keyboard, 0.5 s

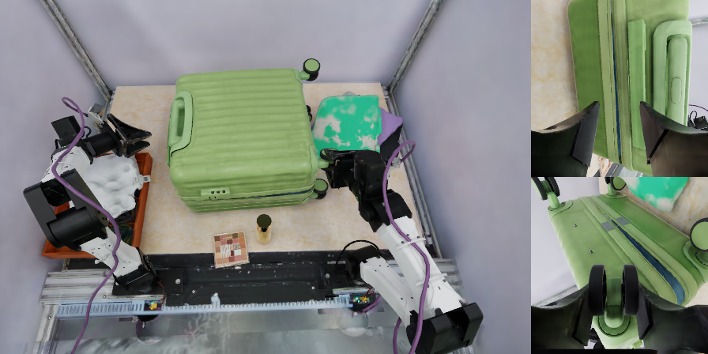R 190 733 438, -12 53 84, 6 85 -52, 45. L -360 776 534, 66 32 68, 41 -91 3, 50. Camera 956, 1 89 46, 100 -1 0

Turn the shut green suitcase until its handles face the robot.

R> d2 f56 s16 i3 x44 L> d4 f39 w15 k11 e7 l8 z3
